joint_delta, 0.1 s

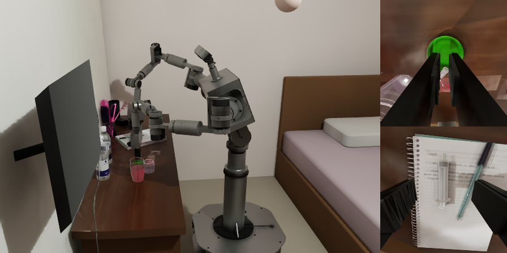R joints 41 31 -29 -94 99 61 24, 609 -343 95, 12 8 -99, 53 -85 0, 71. L joints -23 99 -1 -43 -91 82 -69, 584 -32 50, 0 -1 -100, -11 -99 1, 11. Base. Camera 495 1690 848, -11 -93 -34, -99 12 0

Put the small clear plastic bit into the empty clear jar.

R500500500500500500500501 L489497495494496510497493 B500500500
